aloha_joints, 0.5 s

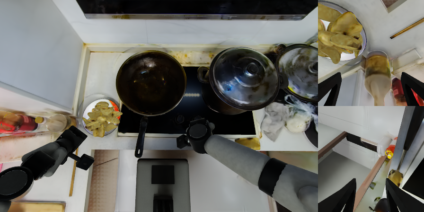R joints -95 18 -111 -86 24 44 -83, 330 -169 170, -47 -42 -77, 86 -2 -51, 39. L joints -84 82 -98 -107 -30 -7 -50, 352 377 193, 21 22 -95, -79 61 -3, 80. Camera 351 39 763, 25 0 -97, 1 -100 0
[-1.474, 1.423, -1.707, -1.871, -0.523, -0.126, -0.879, 0.89, -1.656, 0.311, -1.935, -1.502, 0.414, 0.765, -1.448, 0.44]

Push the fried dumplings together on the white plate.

[-1.523, 1.483, -1.769, -1.935, -0.672, -0.190, -0.827, 0.89, -1.656, 0.311, -1.935, -1.502, 0.414, 0.765, -1.448, 0.45]
